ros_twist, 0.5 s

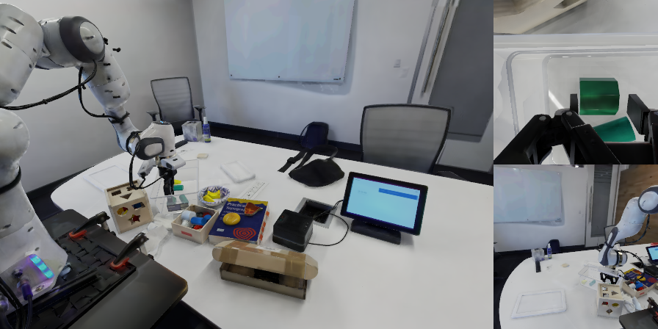R 519 141 52, -6 5 -100, 77 64 -1, 52. Camera -60 -638 660, 75 48 -45, 52 -85 -4

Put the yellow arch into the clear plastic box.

twist: {linear: {x: 0.094, y: -0.092, z: 0.125}, angular: {x: -0.08, y: -0.07, z: -0.05}}
gripper: {position: 0.040}
